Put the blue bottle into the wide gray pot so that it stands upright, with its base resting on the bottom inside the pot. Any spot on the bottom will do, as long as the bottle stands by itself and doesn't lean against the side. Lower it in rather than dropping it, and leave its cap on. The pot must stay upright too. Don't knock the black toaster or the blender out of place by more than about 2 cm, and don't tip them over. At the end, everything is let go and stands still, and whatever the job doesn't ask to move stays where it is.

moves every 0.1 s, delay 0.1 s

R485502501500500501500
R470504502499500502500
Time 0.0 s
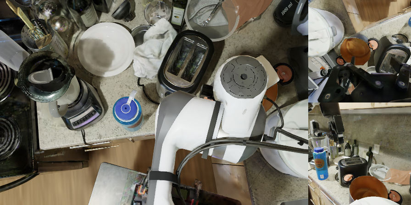C579 R552695287519598508405516526087e500632168

R456506503499500503500
R462504501499501503500
R461504499499501504500
R459503498498502504500
R453504497498502505500
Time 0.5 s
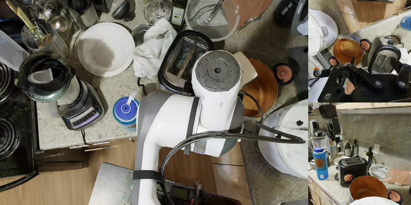C579 R539698290516598507404514524087e500632168

R463503497499502504500
R461503497499501504500
R460503496498501504500
R453504497498502504500
R463503496499502503500
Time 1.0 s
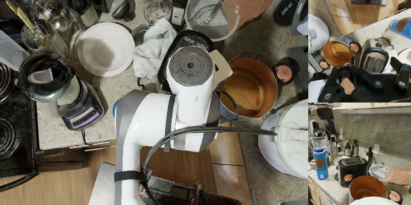C579 R524699291512599505403510524087e499632168

R462503497499502503500
R460504497498502504500
R454505498498502505500
R464504498498502504500
R463505499498502504500
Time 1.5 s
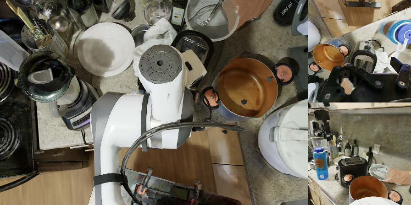C579 R509701292509600505403507524087e498632168

R460505499497502504500
R454506500497502505500
R464504500497501503500
R464504501497501503500
R465503502498502504500
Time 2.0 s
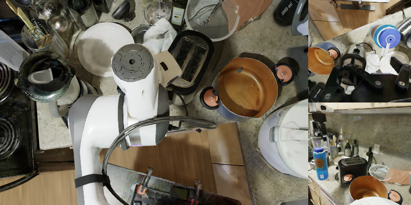C579 R496704292506600503403505523087e498632170

R465502503498502504500
R467501504498502504500
R472500505498502503500
R476500505498502503500
R480500504498502503500
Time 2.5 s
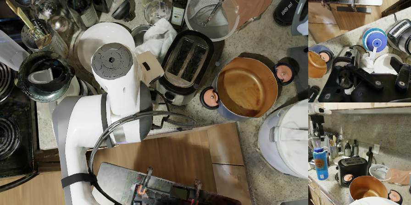C579 R486706292503600501403502523087e498632172

R483499504499501503500
R485499503
R485498503
R485498503
R485498504
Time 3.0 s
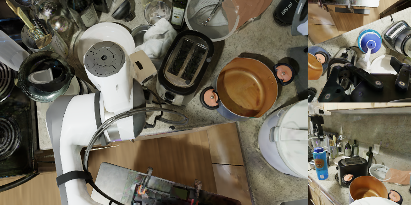C579 R482707292502600500403501523087e498632173

R487498504499502502500
R490498505499502502500
R493497505500502502500
R494497504
R494497503
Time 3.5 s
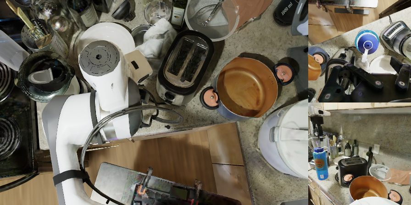C579 R480707292501600500403501523087e498631174

R494496503
R495497503
R497498502
hold
hold
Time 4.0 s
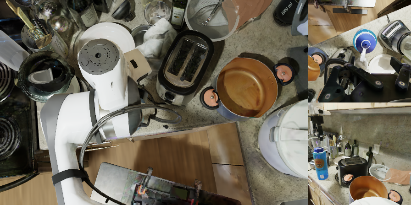C579 R478706293500600501403500524087e498631174

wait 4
R501509490
R503519481
R503532478
R505537479500500500500
R505531485
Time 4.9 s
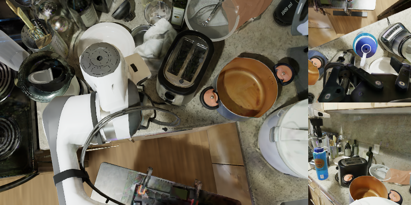C579 R478712289499600497403500525087e498631174

R505528491
R504524495503500500500
R503522497503499500500
R503520497503499500500
R502518498503499500500
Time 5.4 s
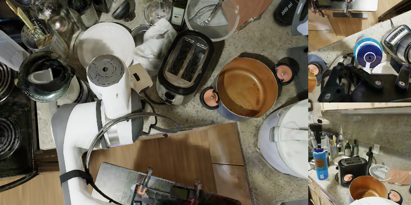C579 R479721287499600496403500525087e498632173

R502516499503499500500
R501515499503499500500
R501514500503499500500
R501513500503499500500
R501512500
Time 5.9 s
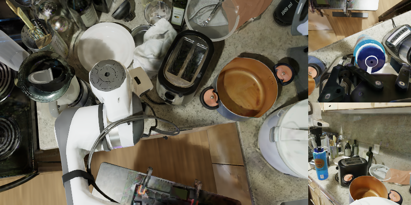C579 R479725287499600497403500525087e498632173

R501510500
R501508500
R501507501
R501506501502499500460
R501505501502499500460
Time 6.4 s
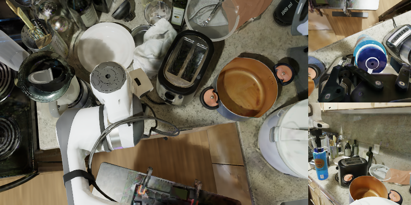C579 R479726287499600498403500525084e498632173

R501505500502499500460
R501503500501499500460
R501502499501499500460
R501502498501499500460
R501502498500499500460
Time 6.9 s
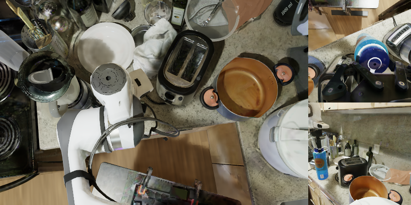C579 R479727287499600499403500526069e498632173

R501502498
R500502499
R500502499
R500502499
R500502499
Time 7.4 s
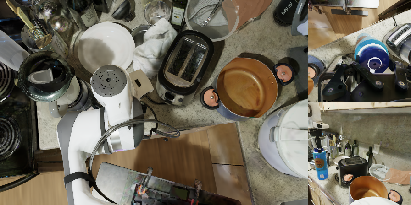C579 R479727287500600500403500525069e497632172

R500502499
R500502499
R500502499
R500502499
R500502499
R500502499
R500502499
R500502499
R500502499
R500502499
R500502499
R500502499
R500490499
R500478499
R505455497
R511432496
R525417493
R524429494
R534431490
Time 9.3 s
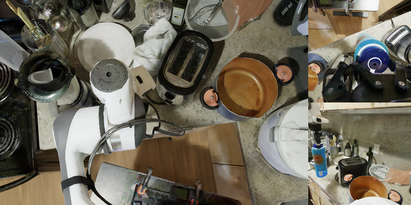C579 R483713286499600499403499524069e498632168

R545439486
R557440483
R561446483
R560453484
R557459484500500496490
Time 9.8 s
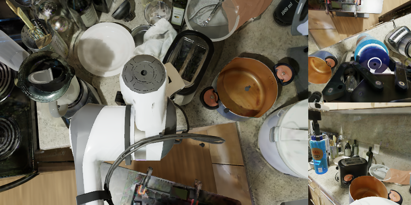C579 R499698281496600499403496524069e498633162

R543467488500500496490
R543468489500500496490
R545468489499501496490
R552467488499501496490
R545469490499501496490
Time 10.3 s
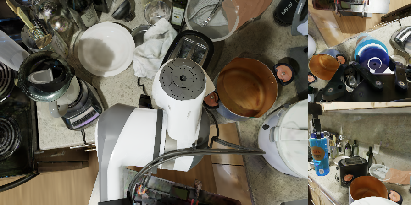C579 R512693279497600500403497524069e499634160

R547469492499501496490
R549469494499501496490
R554469496499501496490
R546472497498501497490
R548473502498501497490
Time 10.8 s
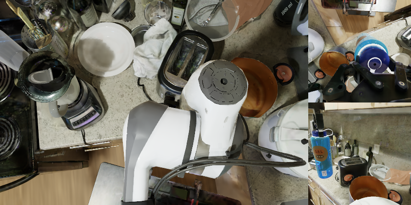C579 R527688277497600502403497524069e500633161

R550474507497501497490
R555474510497501497490
R547476508497501497490
R547477512497501497490
R548477515497501496490
